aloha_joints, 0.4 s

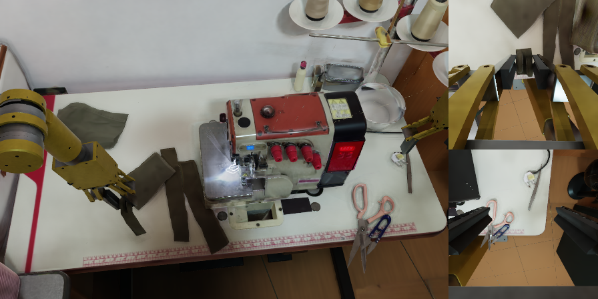R joints -47 41 86 -100 57 136 29, 432 -462 172, 2 0 -100, 0 -100 0, 91. L joints -11 53 15 -109 -96 70 -87, 391 230 139, 0 -19 -98, 2 -98 19, 25. Camera 9 48 986, 50 -5 -86, -11 -99 0
[-0.188, 0.921, 0.258, -1.910, -1.677, 1.224, -1.516, 0.27, -0.812, 0.710, 1.494, -1.753, 1.002, 2.371, 0.506, 1.00]

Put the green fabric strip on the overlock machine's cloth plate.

[-0.136, 1.096, 0.165, -1.859, -1.637, 1.135, -1.637, 0.00, -0.812, 0.710, 1.494, -1.753, 1.002, 2.371, 0.506, 1.00]
